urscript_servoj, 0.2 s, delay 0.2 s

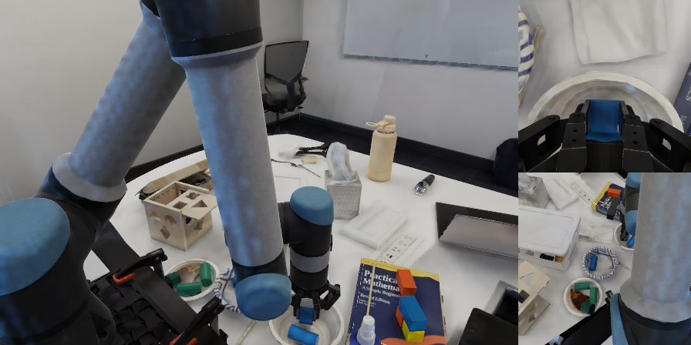R joints -222 -52 135 -174 -87 -76, 403 -168 47, 4 3 -100, 56 -83 0, 27. Camera -28 -458 641, 64 63 -44, 69 -72 -3
servoj([-3.8796, -0.9150, 2.3609, -3.0291, -1.5165, -1.3270])
rq_move(175)

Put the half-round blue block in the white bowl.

servoj([-3.8873, -0.8673, 2.3597, -3.0815, -1.5044, -1.3412])
rq_move(202)
